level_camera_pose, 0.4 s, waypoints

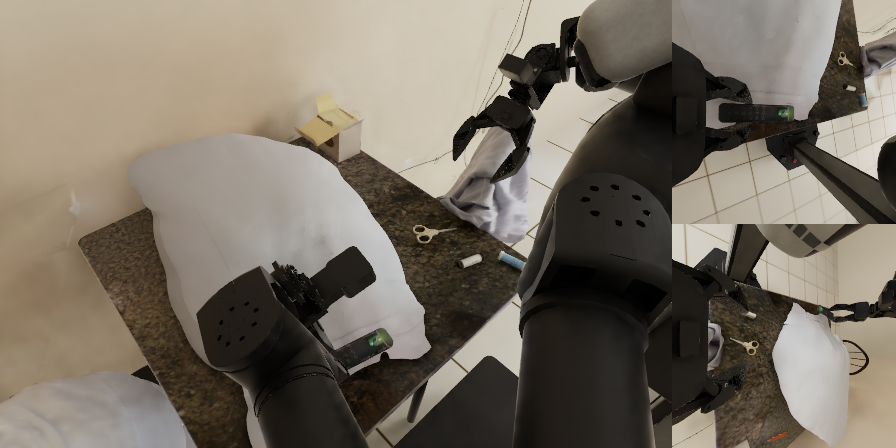R 280 572 724, -54 73 -43, -62 0 78, 92. L 2 642 338, 35 91 20, 48 1 -88, 36. Camera 746, 0 70 71, 100 0 0
R570643431446573457438500578092 L500660335535591520548501412036

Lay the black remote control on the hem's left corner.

L478668315535591520550500413000
